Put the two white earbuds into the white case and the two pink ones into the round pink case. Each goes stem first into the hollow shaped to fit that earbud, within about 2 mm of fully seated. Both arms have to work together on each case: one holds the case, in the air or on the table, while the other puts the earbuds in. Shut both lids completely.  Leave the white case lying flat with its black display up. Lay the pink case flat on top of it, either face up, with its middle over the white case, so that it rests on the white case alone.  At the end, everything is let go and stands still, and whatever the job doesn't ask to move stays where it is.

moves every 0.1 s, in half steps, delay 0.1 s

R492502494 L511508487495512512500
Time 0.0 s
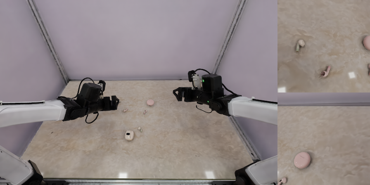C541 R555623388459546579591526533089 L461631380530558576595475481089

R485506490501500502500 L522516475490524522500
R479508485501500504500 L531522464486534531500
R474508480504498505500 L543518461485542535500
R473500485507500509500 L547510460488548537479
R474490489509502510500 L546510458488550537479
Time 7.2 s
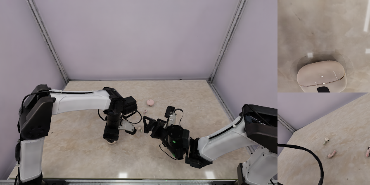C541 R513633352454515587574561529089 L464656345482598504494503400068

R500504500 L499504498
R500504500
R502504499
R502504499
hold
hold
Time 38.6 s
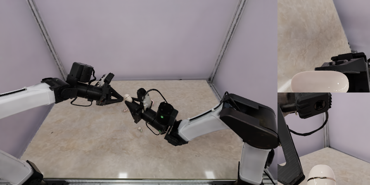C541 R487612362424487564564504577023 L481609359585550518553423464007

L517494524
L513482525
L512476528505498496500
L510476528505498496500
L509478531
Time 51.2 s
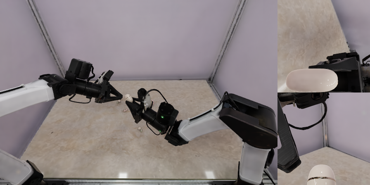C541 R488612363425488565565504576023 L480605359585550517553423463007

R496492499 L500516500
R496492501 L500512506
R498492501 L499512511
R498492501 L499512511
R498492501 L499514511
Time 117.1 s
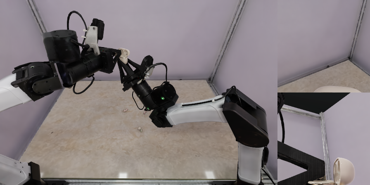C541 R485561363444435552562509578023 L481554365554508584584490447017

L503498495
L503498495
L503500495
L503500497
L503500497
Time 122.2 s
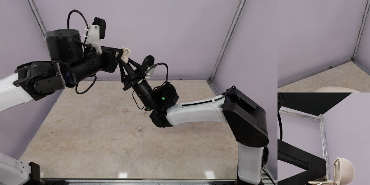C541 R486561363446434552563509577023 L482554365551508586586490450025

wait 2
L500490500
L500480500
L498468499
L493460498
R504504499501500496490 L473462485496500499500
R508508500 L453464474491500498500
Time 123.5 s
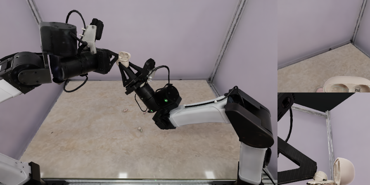C541 R487563361441435548560505580023 L476557362550526583586490450025

R529490492 L447556496466490499500
R518498491499496496490 L464566498465492500500
R509502495496496495490 L474570503464490498500
R504508499496496493490 L481562505468490497500
R501504498494494493490 L493572512466490499500
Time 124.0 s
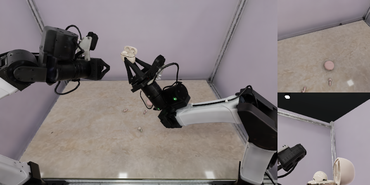C541 R492557357441431542557501582023 L468570363543546578590485459025

R499504496492494494490 L502580516465490500500
R495506497491494492490 L505576517466488499500
R491508498489494491490 L509574518466488499500
R487510498489492491490 L515570515468488499500
R482510495487492491490 L517564516470488496500
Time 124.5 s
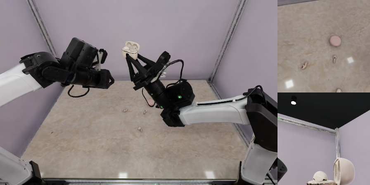C541 R494551353441428537554499584023 L470591366534568566594484469025

R479510493487490491490 L521558517472486496500
R477506492487490491490 L523552516471486494500
R479502491489490491490 L528548517473486493500
R483504499490494493490 L518522513483488490500
R485500498490494494490 L520524511481488493500
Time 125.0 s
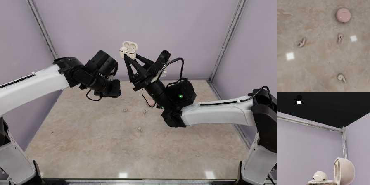C541 R492550350438429534550498587023 L475608367526581552596484477025

R484498496490494494490 L524528510481488493500
R486494494491494496490 L533540514477488494500
R489494497491494496490 L524532512482488495500
R489494497491496496490 L524536506480488495500
R489496499489496497490 L528532503478488496500
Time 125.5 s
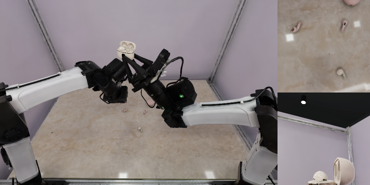C541 R491549347436430532546498589023 L479622368520590539598485485025

R487498498488496495490 L536538502476488494500
R488500501489496497490 L528526504482490495500
R490502503490496494490 L526538497479490498500
R490502503491496496490 L529536494477488498500
R490504501490496494490 L540542495474488497500
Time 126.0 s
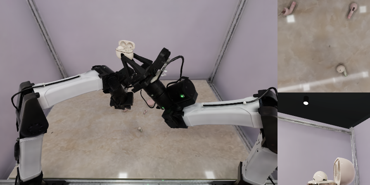C541 R490548345436430530544498590023 L484632368515595527599487492025

R491504498488496495490 L543558490469486501500
R491506498488496495490 L540564480467486501500
R492508500488498495490 L539554476469488501500
R491514505488498495490 L529528477477490498500
R490518507488500493490 L526516480480490497500
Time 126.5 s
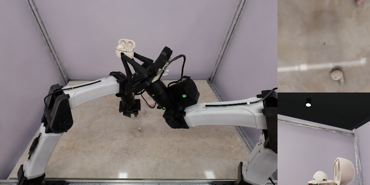C541 R491546343436429529542498591023 L491648366509599509600490501025

R490522509488500493490 L522508483483490499500
R490522509488500493490 L523506487485492498500
R490524509487500491490 L521510486487492499500
R490524509487500491490 L514508484487494499500
R490526509487500491490 L513500486489494499500
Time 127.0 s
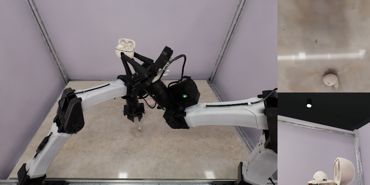C541 R491545342436428528542498591023 L494655364507600499600493506025

R487530512487500491490 L514494492491494498500
R485532513487500489490 L515492494493494498500
R485534513487500489490 L512496490493496498500
R485534513487500489490 L509496487493496498500
R485532513489500491490 L509490489495496497500
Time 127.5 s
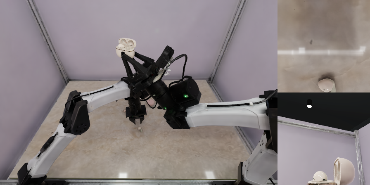C541 R491545342435429528541499591023 L496658364506600495600494507025

R490520509492500494490 L509484493497496497500
R496508507495502497490 L510480497
R500504506 L508478498
R502500506 L505480496
R503498503 L505480496
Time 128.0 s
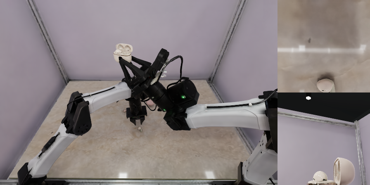C541 R489549343432433531541501591023 L497659363506600494600495508025

R504498501 L503484497
L504484499
L504486499
R502496499 L502486501
R504496499 L502488501
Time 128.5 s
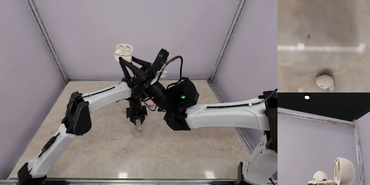C541 R489549343432433531541501591023 L497658362506600493599495510025

R504496499 L502488501
R503496497 L501490502
R502496499 L501490502
R501496498 L501492502
R502496499 L501492502
R502496499 L501492502
R502496499 L501492502
R501496498 L501492502
R501496498 L500492500
L500494500
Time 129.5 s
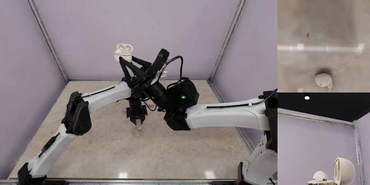C541 R489549343433433531541501591023 L497657362507600493599494510025

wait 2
L498504501
L498506501
L498506501
L500524500500492500500
L502538499500486500500
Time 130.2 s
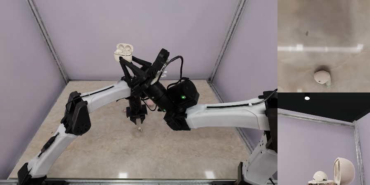C541 R489549343433433531541501591023 L497656362507600493599493510025

L502548499498482501500
L510542507501480498500
L515534510505484495500
L513532509503488495500
L512528507503492497500
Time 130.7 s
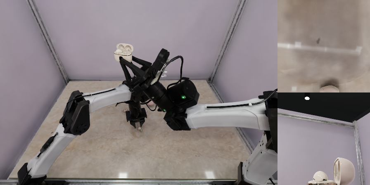C541 R490549343433433531541501591023 L496663361506600492598496518025

L512520507505494495500
L510524506503496497500
L505528503
L507520504
L505518505
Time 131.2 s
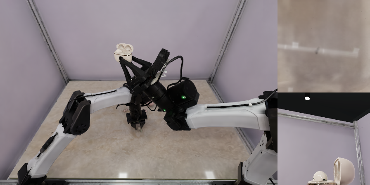C541 R490549343433433531541501591023 L497666362507599493598494520025

L503516503
L503514503
L502514501
L501514502
L500512500
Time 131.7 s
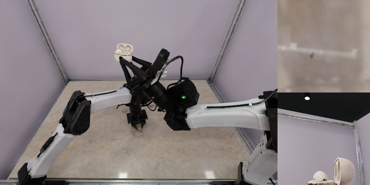C541 R490549343433433531541501591023 L498667362508599494598493521025

L498510501
L498508501
L498508501
L498508499
L498506499
